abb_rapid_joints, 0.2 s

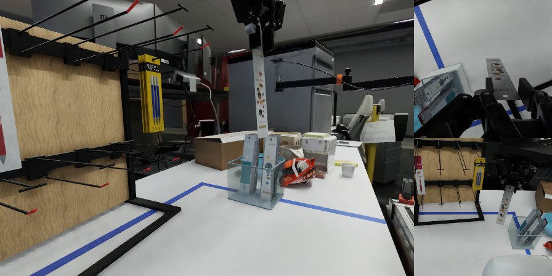R joints -6 -38 2 -142 2 99 15, 328 -11 389, -9 3 -100, 34 94 0, 32. Camera 191 398 267, 54 -83 -13, -84 -54 -2
MoveAbsJ [-5.9,-38.4,2.4,-141.7,2.4,98.7,15.2], vmax, fine, tool0;
g_MoveTo 32.5;

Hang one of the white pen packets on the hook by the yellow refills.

MoveAbsJ [-0.2,-39.7,4.8,-142.2,2.9,101.3,8.6], vmax, fine, tool0;
g_MoveTo 0.1;
